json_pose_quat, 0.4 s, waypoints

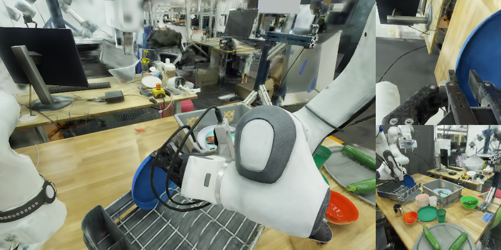R 516 554 219, 80 52 -31, -20 -26 -94, 23. Camera 161 584 546, 81 -25 -54, -28 -96 2
{"arm": {"position": [0.516, 0.554, 0.219], "rotation": [0.500, -0.732, 0.348, -0.306], "gripper": 0.023}}

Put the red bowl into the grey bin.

{"arm": {"position": [0.478, 0.510, 0.241], "rotation": [0.500, -0.732, 0.347, -0.306], "gripper": 0.024}}
